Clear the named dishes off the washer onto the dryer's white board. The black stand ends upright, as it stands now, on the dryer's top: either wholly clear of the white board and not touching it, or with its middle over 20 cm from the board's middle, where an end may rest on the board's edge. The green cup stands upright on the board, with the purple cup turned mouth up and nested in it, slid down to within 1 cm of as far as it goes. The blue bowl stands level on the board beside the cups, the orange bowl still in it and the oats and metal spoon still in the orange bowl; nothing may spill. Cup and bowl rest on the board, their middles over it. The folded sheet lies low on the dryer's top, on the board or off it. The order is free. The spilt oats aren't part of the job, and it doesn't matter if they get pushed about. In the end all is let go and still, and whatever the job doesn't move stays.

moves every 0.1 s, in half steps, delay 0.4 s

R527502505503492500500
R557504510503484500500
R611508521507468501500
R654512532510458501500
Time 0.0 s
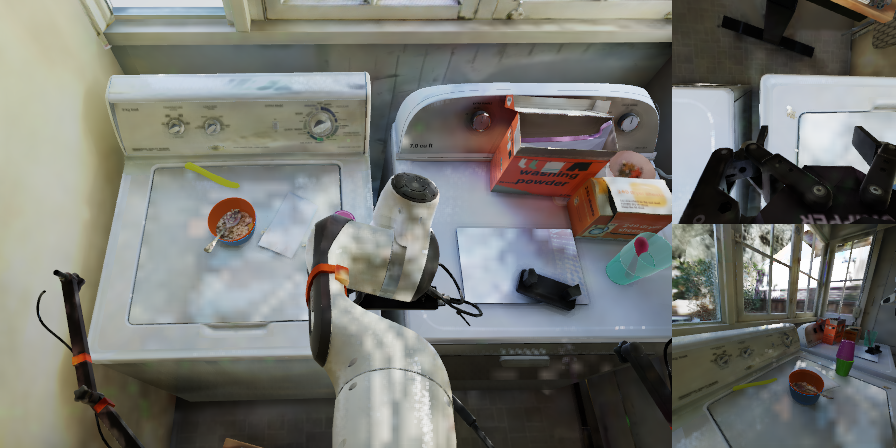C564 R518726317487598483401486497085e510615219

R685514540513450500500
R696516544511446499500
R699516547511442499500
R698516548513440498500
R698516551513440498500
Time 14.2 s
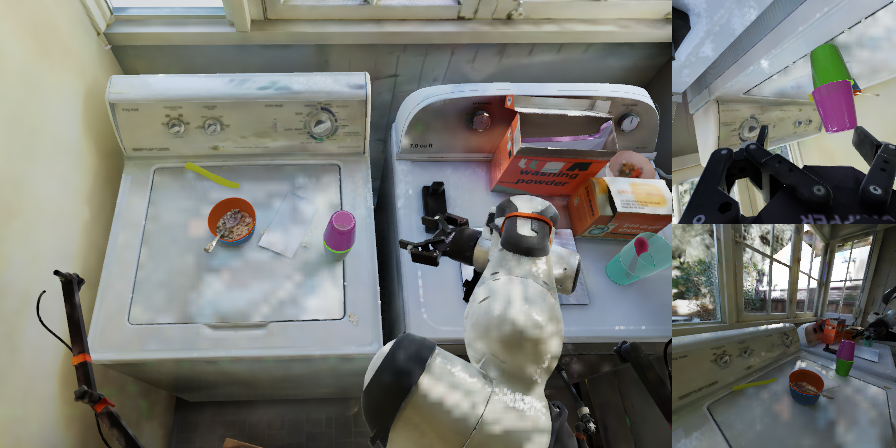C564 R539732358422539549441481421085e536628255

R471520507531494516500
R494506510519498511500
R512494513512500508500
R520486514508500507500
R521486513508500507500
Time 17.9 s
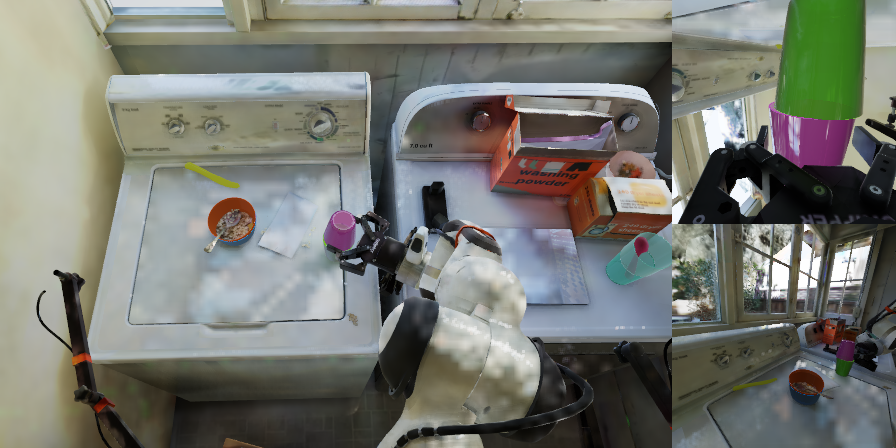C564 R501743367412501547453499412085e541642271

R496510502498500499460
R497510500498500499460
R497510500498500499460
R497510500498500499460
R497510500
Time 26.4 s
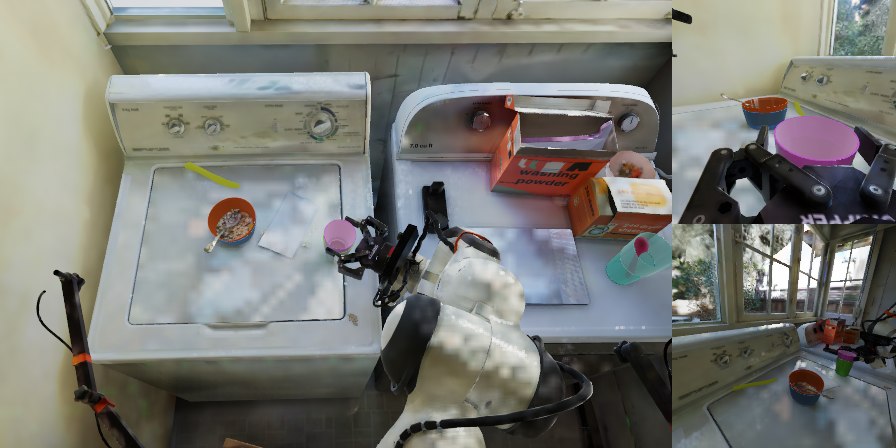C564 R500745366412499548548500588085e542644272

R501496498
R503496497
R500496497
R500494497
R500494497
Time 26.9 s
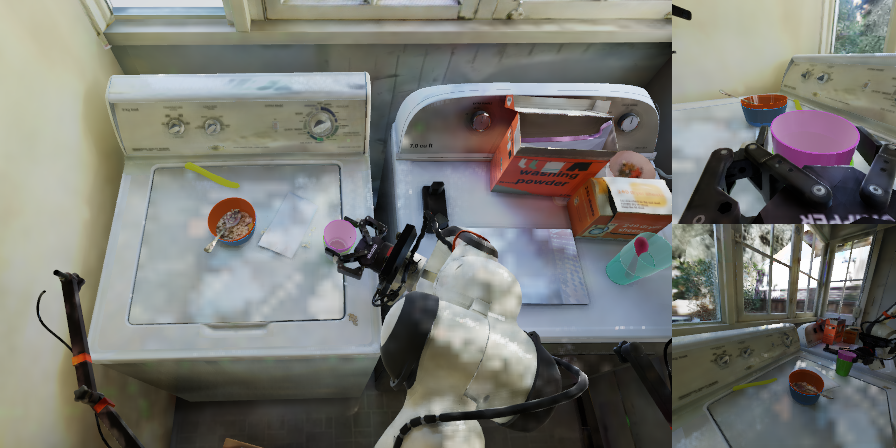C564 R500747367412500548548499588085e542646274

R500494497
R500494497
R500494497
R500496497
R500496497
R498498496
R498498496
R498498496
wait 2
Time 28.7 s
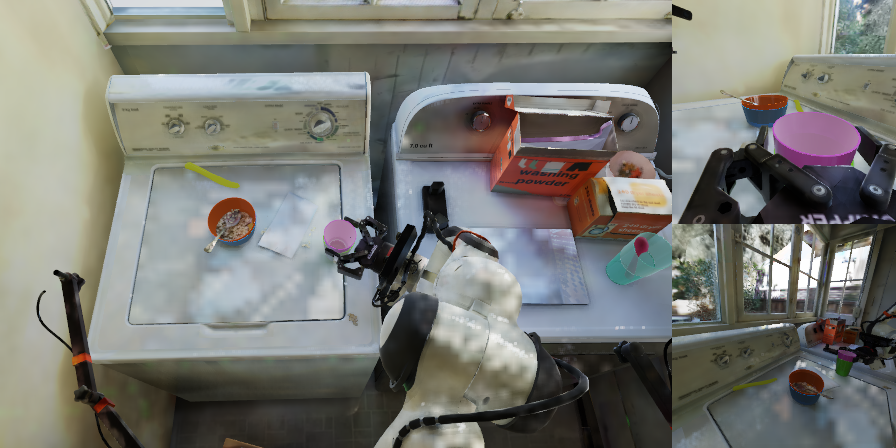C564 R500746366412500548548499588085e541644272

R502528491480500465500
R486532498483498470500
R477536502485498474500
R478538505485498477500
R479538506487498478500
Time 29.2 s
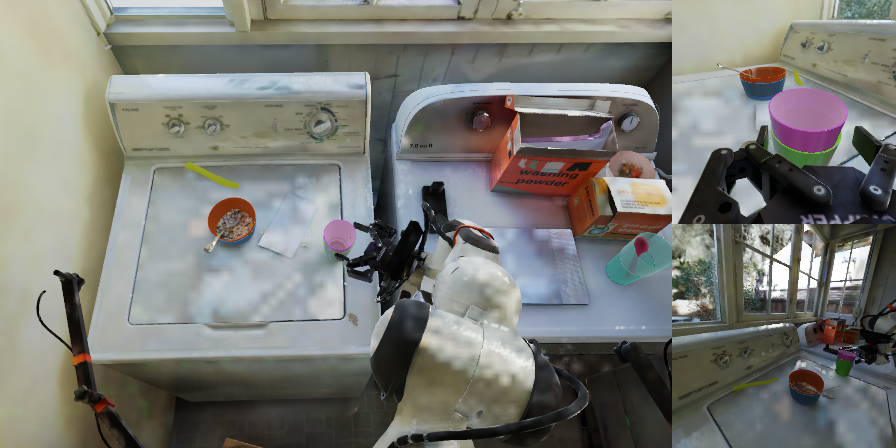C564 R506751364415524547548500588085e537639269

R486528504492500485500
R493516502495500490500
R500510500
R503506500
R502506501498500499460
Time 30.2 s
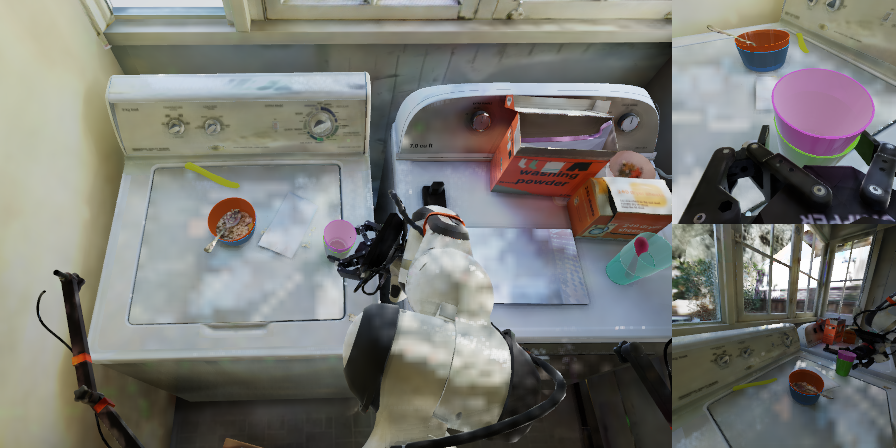C564 R502757365420541544548501588073e531636269

R499504502
R499504502
R499504502
R499504502
R499478502
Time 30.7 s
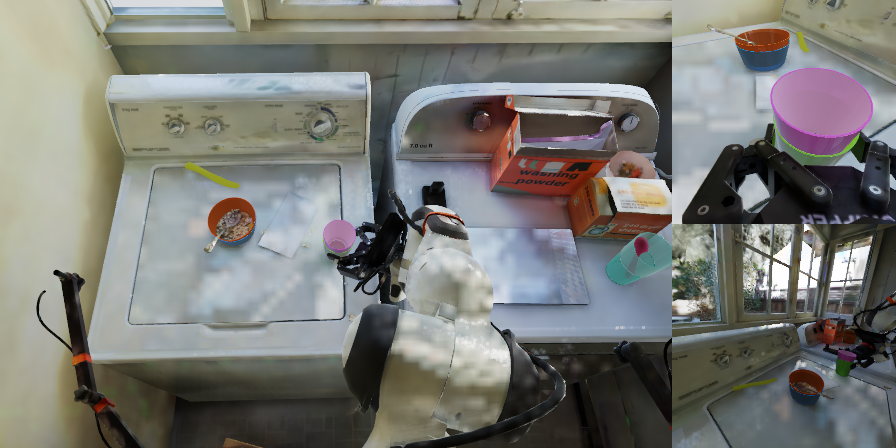C564 R502757365420541543548501588073e530635268

R499454502
R510418501500502500490
R523386501502506501490
R568388495502516501490
R605402482502524501490
R641434471502530504490
R662460465503534505490
R670478467503536505490
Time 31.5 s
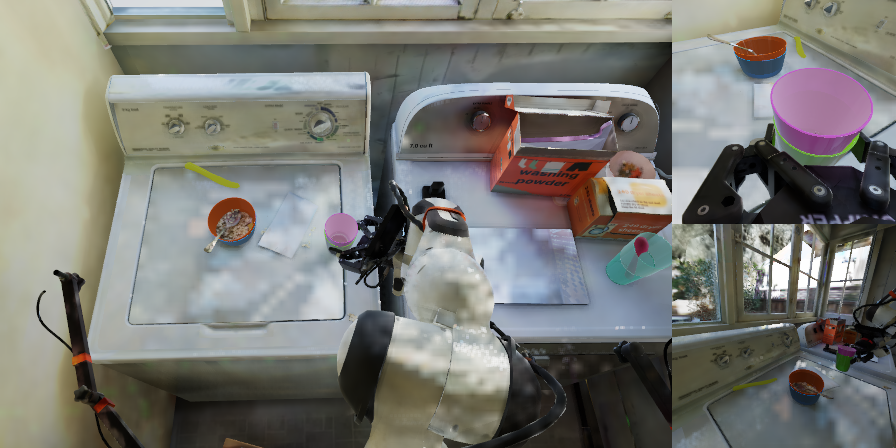C564 R505748368421543544549501587073e529632264

R669484471505536507490
R666482479505536507490
R663480485506536508490
R664478493506538508490
R669478500509538508490
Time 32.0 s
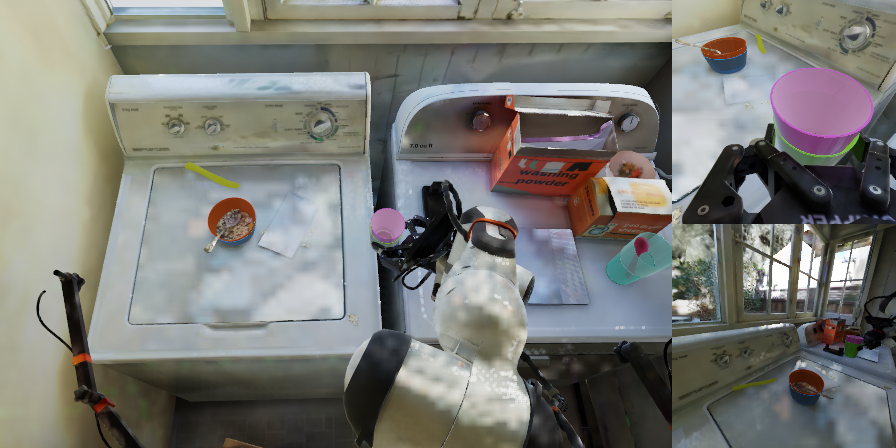C564 R536742364434545560567500574073e531627256

R673484501509538508490
R677490502508538507490
R679494503508538507490
R680496504509538505490
R685498506507538504490
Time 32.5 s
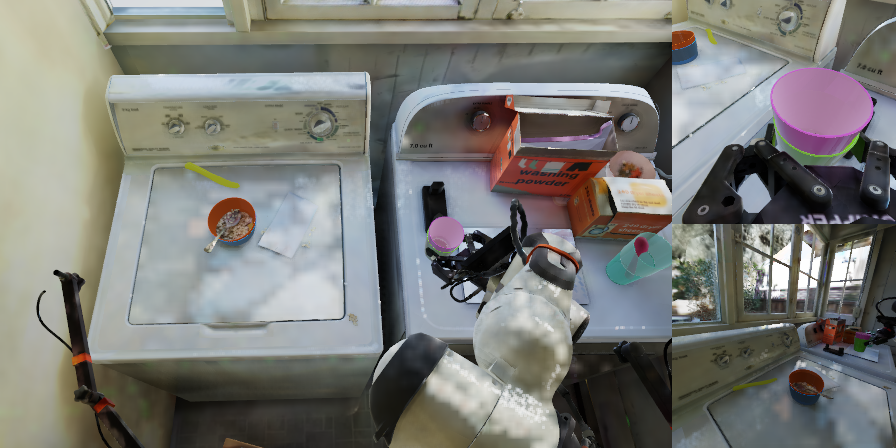C564 R568740359450545574582500557073e537628253

R686500504507538504490
R689502504506540502490
R692502504506540502490
R678510505506536502490
R664516506506534502490
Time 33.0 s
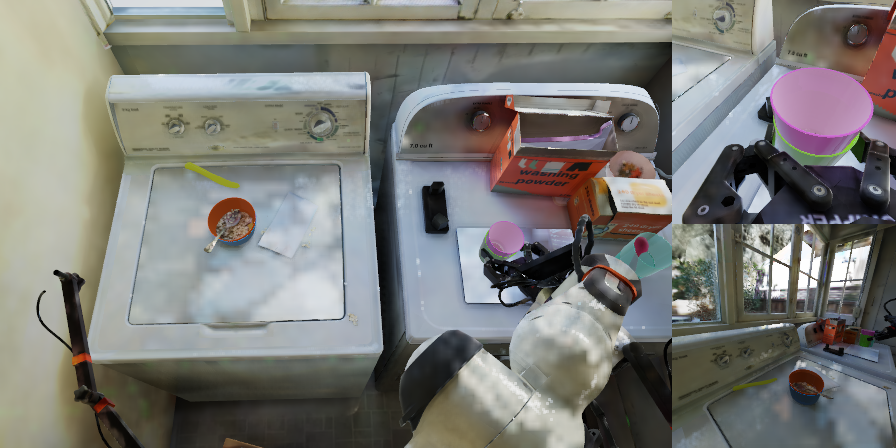C564 R600739356468544584593500536073e545632254

R618540509506524502490
R580562511506516502490
R546572513506510502490
R531572513507506501490
R525558511507504498490
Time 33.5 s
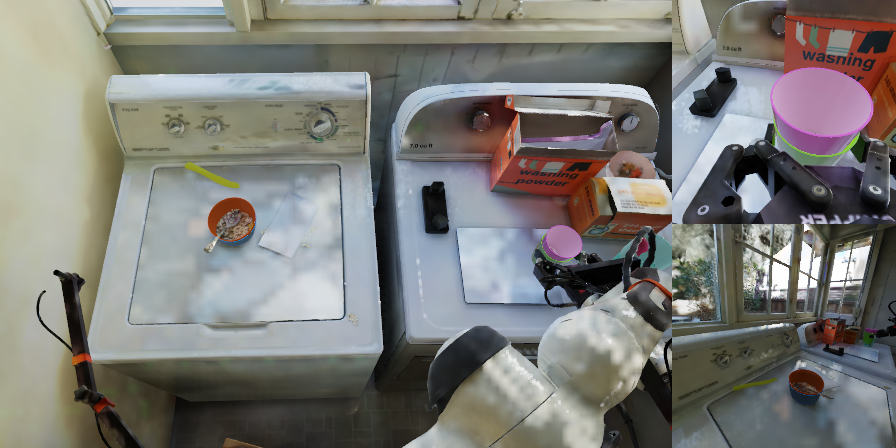C564 R629741354486544589599499515073e553639256

R522544511508504497490
R521522510508504497490
R521508510508504497490
R519498508508504497490
R519494508508504497490
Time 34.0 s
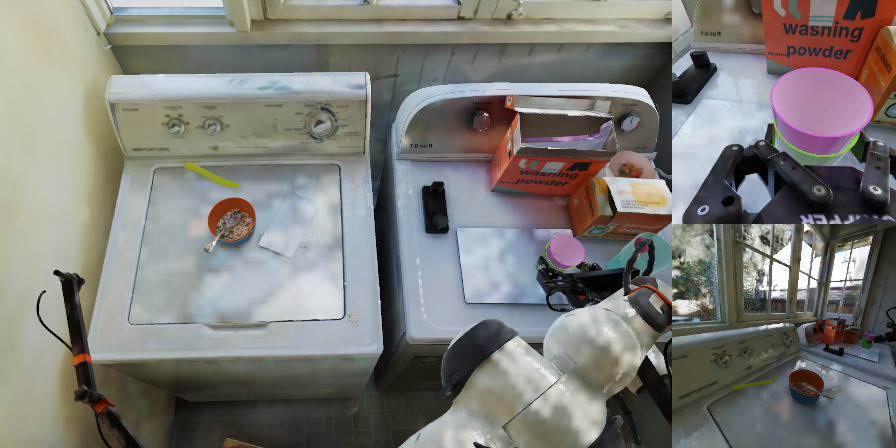C564 R632754355488545589599502513073e558646260

R518494507508504497490
R516496506508504497490
R516500503507502498490
R511502502
R507502501
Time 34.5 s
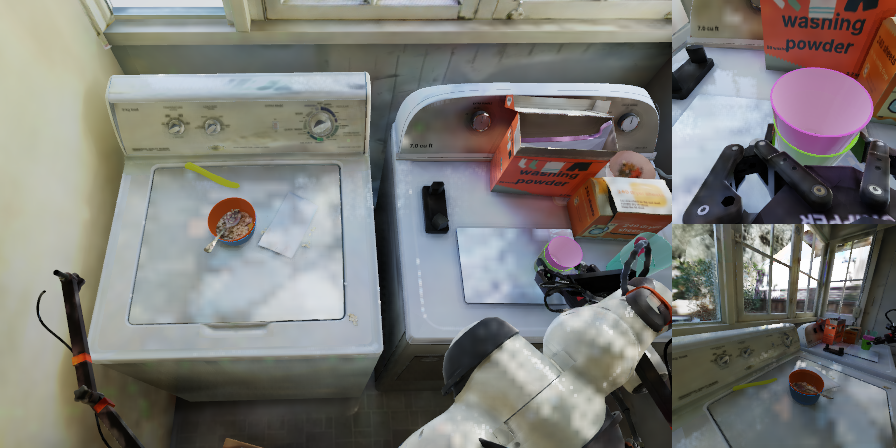C564 R633755355488544589599501513073e559648261

hold
R497498503
R496496502
R496496499
R496498499
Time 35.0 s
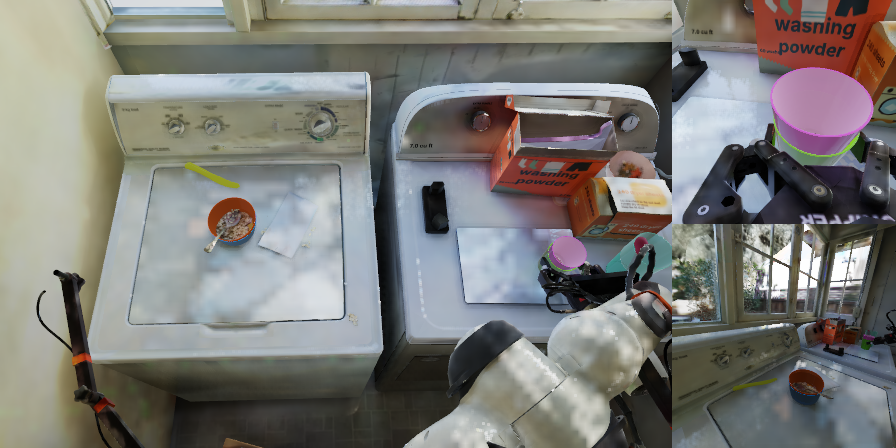C564 R635755356490542590599500511073e561649260

R496498499
R496498499
R497498497
R497498497
hold
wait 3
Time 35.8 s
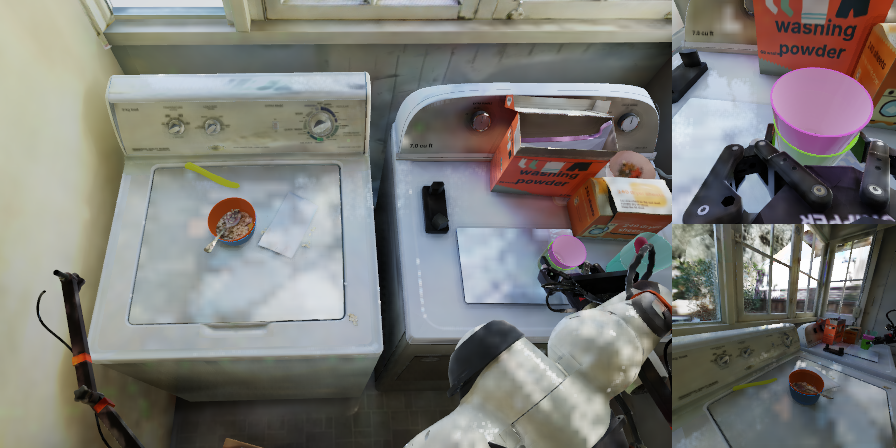C564 R635755356490541590599500512073e561649260

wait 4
R496506499
R496510499
R497512500
R497512500
R499512502500500500514
R500512503501500498513
R500510503501500498513
R500508503501500498507
R503508503
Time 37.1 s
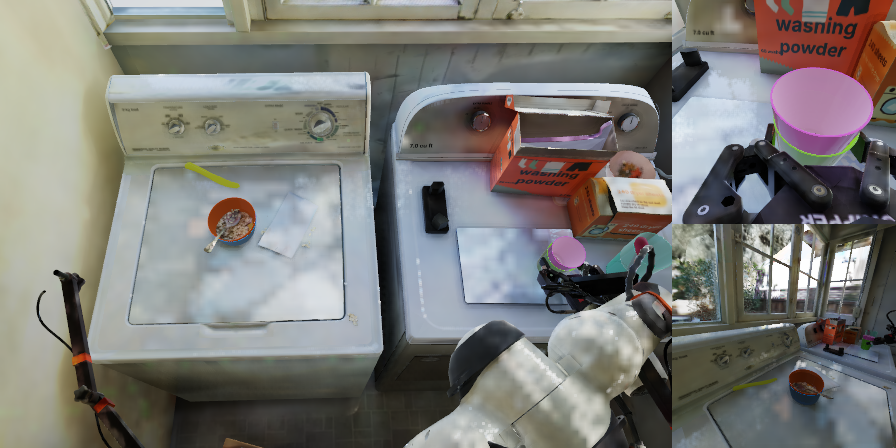C564 R635756355489542590599500511073e561649260

R503508503
R504504480
R508498457
R509490431
R508480414500500497500
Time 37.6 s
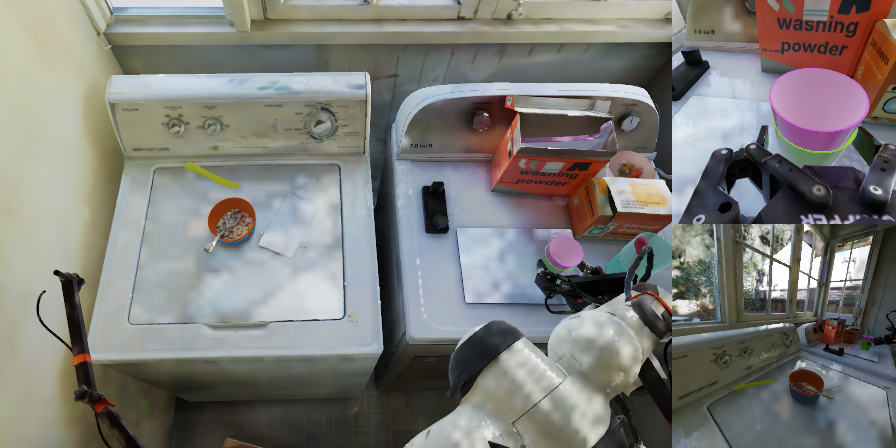C564 R635756355489542590599500512085e561649260

R473446430494490482500
R437416451489478467500
R397382482484468454500
R372366501477464444500
R352374510475460437500
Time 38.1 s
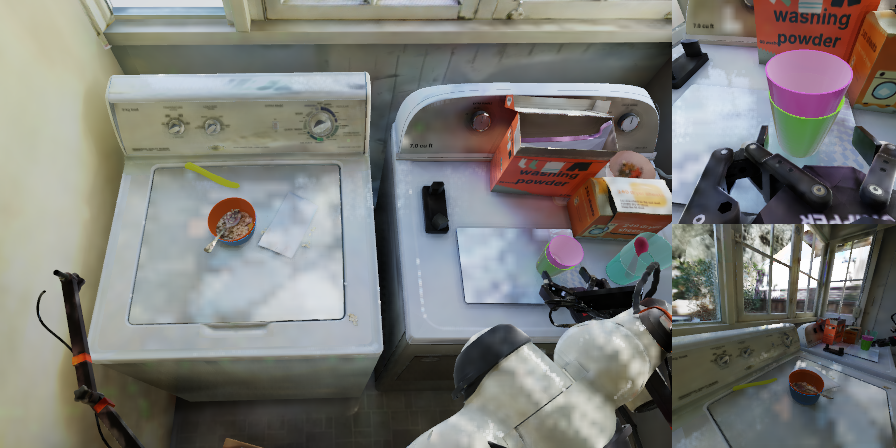C564 R637757346490542590599498512085e559646258

R338386511475458434500
R322418508477452435462
R312446505478448436462
R307472504478446439463
R309488505480444441474
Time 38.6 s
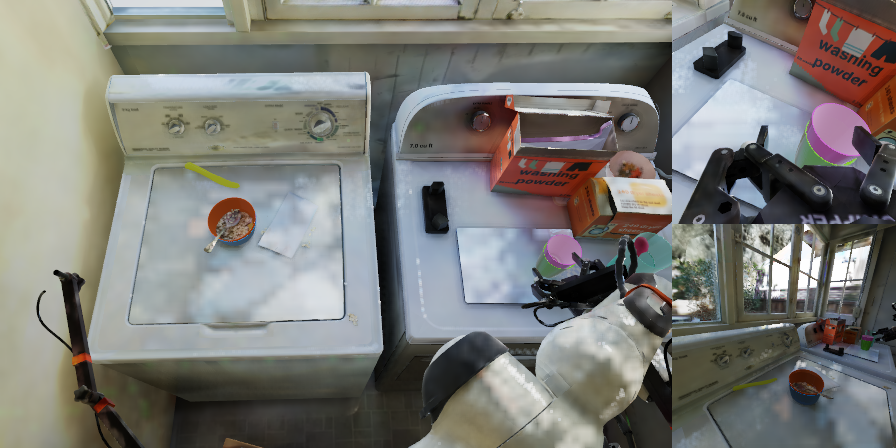C564 R618737349485554583588469536085e545631251

R312494507480444441483
R318494510480444441493
R321490512484442442500
R324486515486442443500
R327486518487440447500
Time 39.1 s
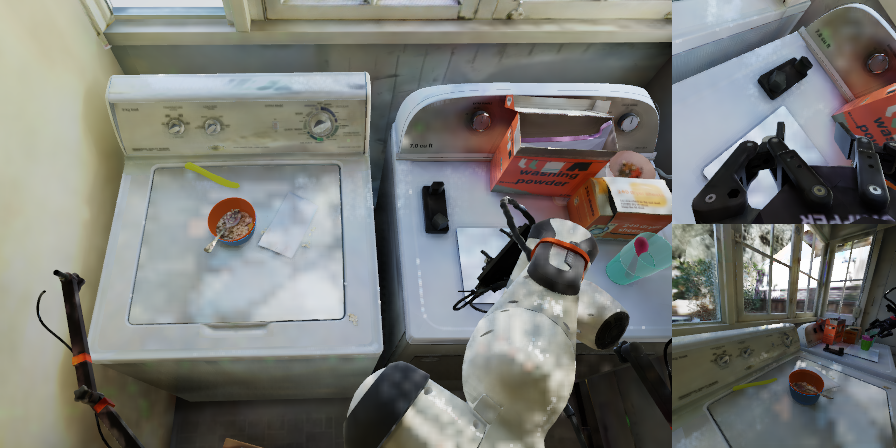C564 R581732355479570569553449568046e526621243

R331484519488440450500
R333484523489438454500
R333482528491438458500
R334482531493436462500
R334482537492434467500
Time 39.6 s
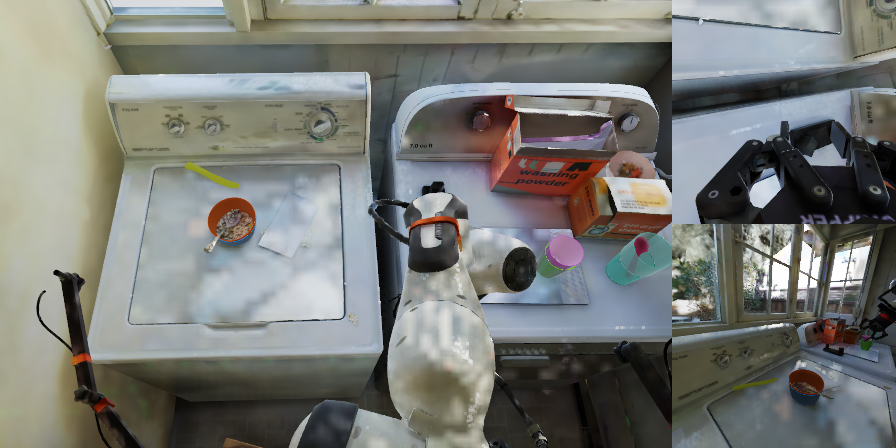C564 R544733360478583551504448585047e516618239

R332480543492434469500
R330482551491432471500
R328490556491432474500
R326498562490432475500
R346508560490440481500
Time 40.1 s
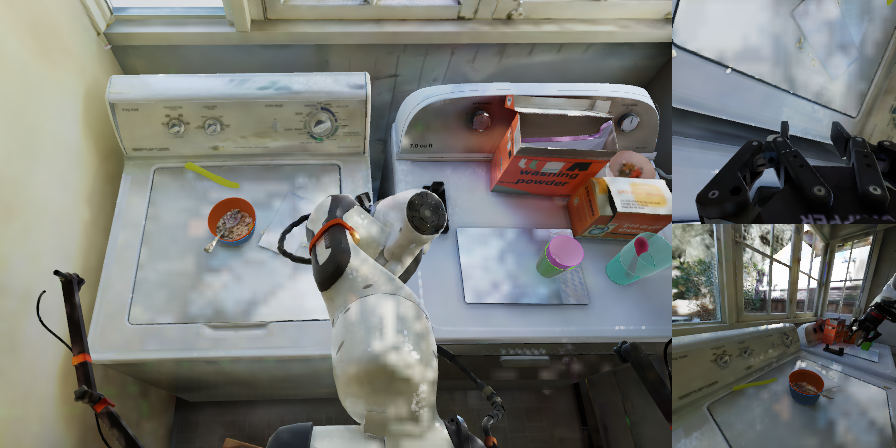C564 R509733362478592534454460579047e510618241

R363516559492448485500
R381524556493456489500
R392530552495460490500
R404530547497464495500
R415528543498468496500
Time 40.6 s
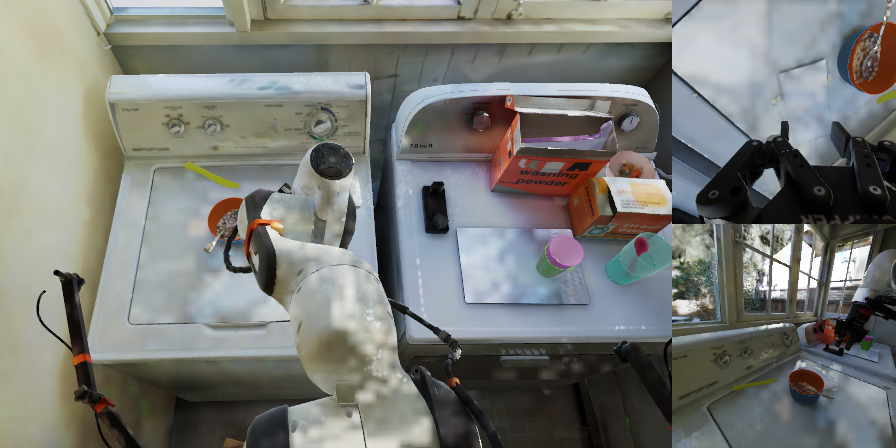C564 R477734366481597517420475554047e507621250

R443514538500478497500
R469500534503486497500
R487490531504492498500
R494484526504494498500
R496482523504496498500
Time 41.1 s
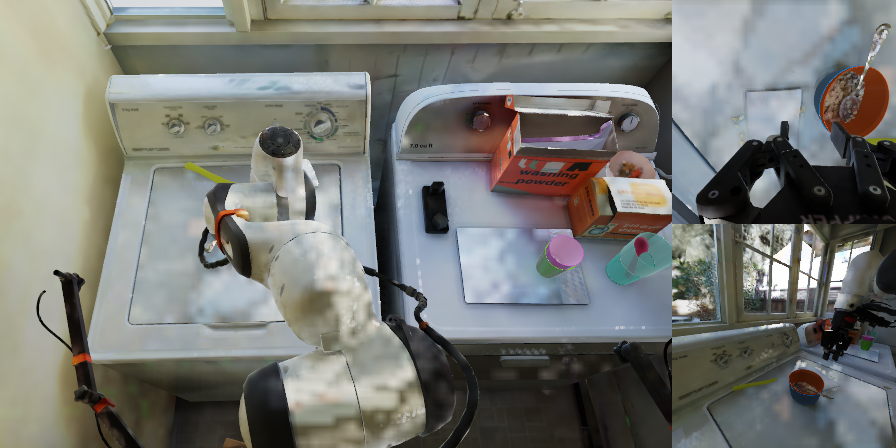C564 R460742370482598508409480537047e505627261

R495484522504496498500
R494488519
R495494512
R496498505
R499502502
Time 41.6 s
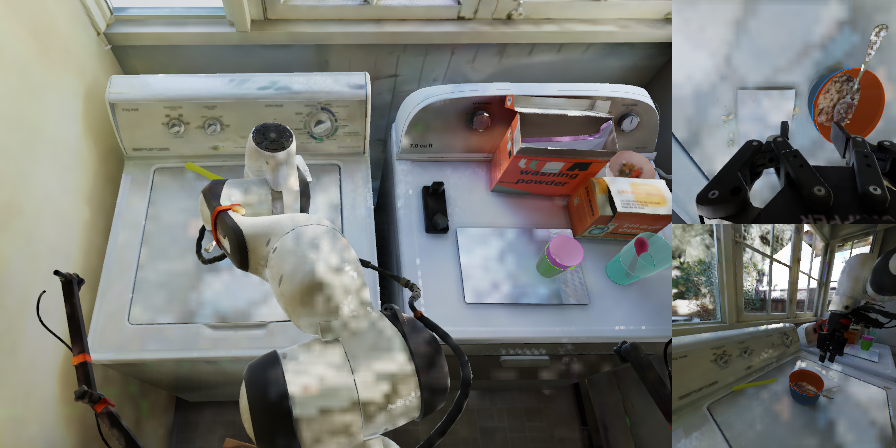C564 R459741372482598508408480535047e504629264

hold
hold
hold
hold
hold
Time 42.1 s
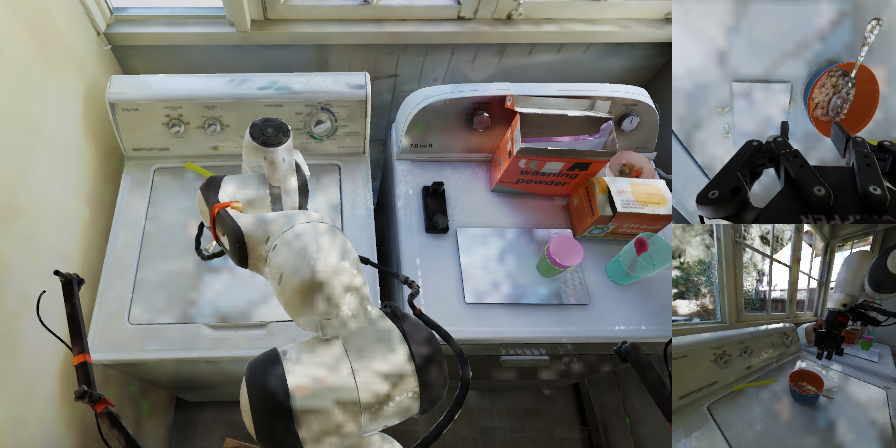C564 R458740374482598508408480534047e504629265

R490516499501500498500
R479534500503500497500
R470552501504502495500
R464564506505504497500
R468564507507504498500
R475558508506504500500
R485552508506504500500
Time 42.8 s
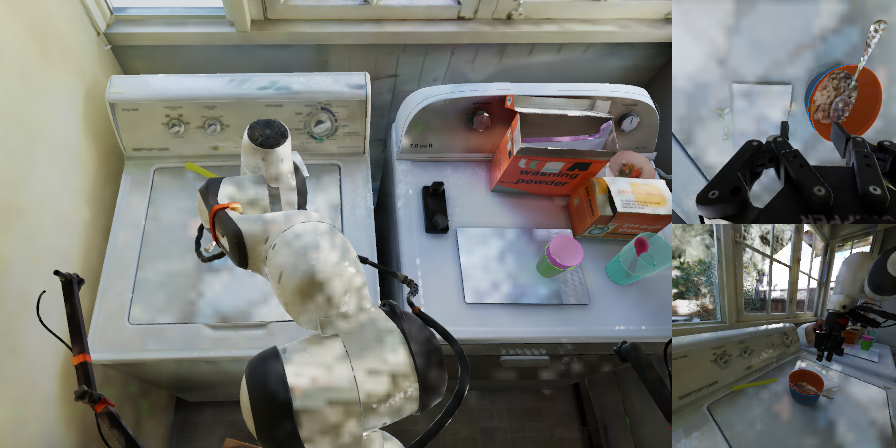C564 R457743373483598508407482532047e504630266

R492548509504506498500
R495542509504506498500
R493540508504504498500
R492536509506504500500
R492534509506504500500
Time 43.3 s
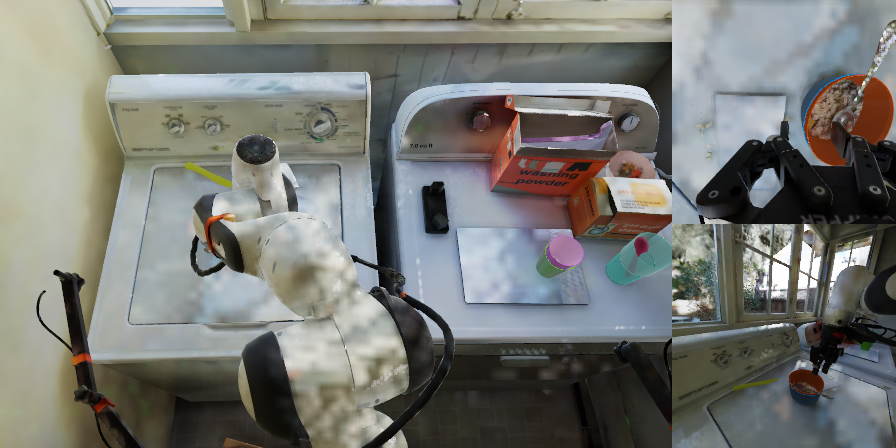C564 R453754373484598508407482532047e502634271

R495524509506504500500
R496516507506504500500
R498508509506504500500
R498502509504504498500
R498502509504504498460
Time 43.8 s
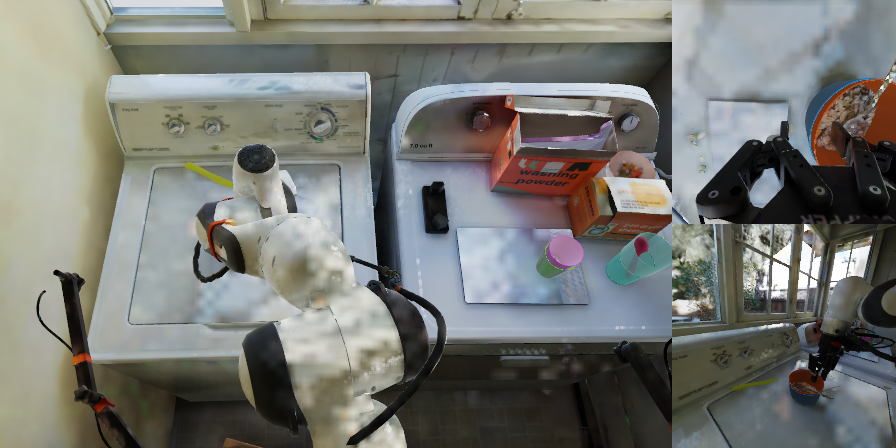C564 R452760373484598508407482532047e502637274

R498502506504504498460
R498502506504504498460
R497502503503504500466
R500502500503502500476
R501502498500500500485
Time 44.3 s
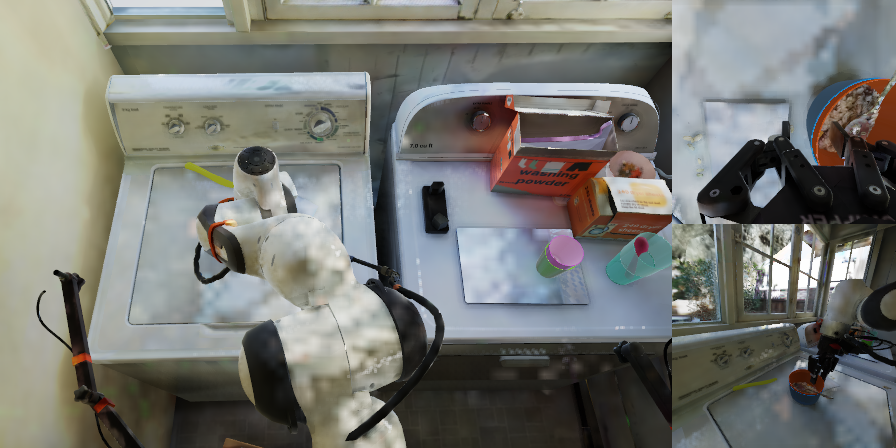C564 R452761374484598509407482533034e501637274

R503502497500500500494
R504502495500500500494
R504502495500500500495
R504502495
R504502495
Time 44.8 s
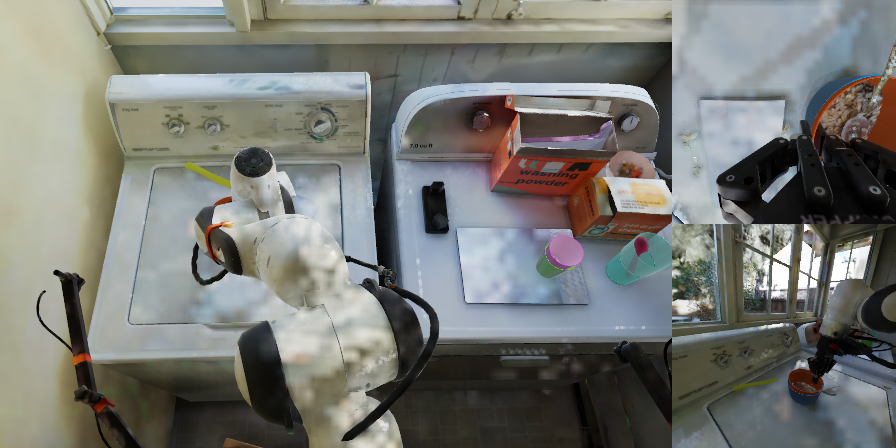C564 R451761375484598511408482533006e500637274

R504502495
R504502495
R504502495
R504502495
R504502495
R504502495
R504502495
R504502495
R504502495
R502502494
R502478494
R502454494
R508416494498502499495
R512382492497504500495
R548376483497522500495
R582384478499538502495
R621418469499556504495
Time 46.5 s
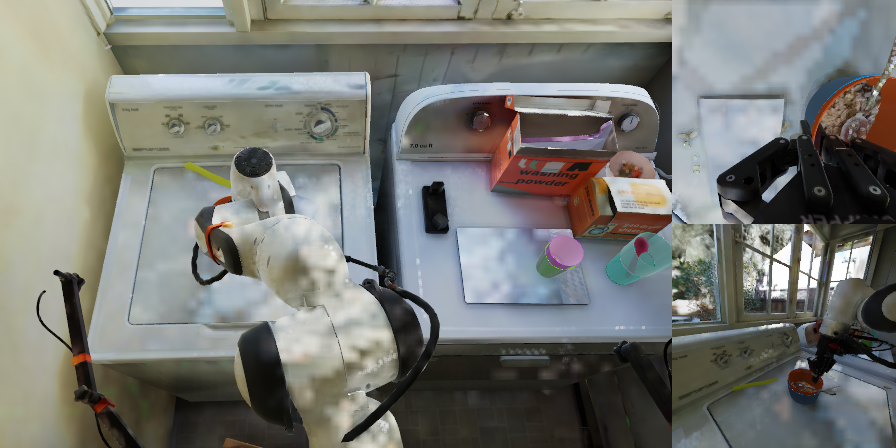C564 R451759375485598512408481533006e501636272

R647450457499566504495
R657472452499574504495
R657480455502576504495
R651480456503578505495
R649478459505578507495
